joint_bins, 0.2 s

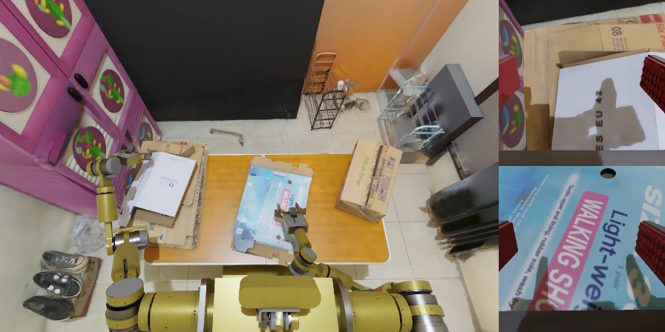R joints -102 94 -163 110 -55 -81 -119, 439 -114 65, 76 12 -64, 9 -99 -8, 83. L joints -125 -65 90 -77 -34 74 17, 693 620 154, 63 -14 -76, -20 -98 1, 83. Camera 54 49 1323, 43 2 -90, 0 -100 -2

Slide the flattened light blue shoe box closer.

108 123 138 128 109 158 123 255 128 128 128 128 128 128 128 255
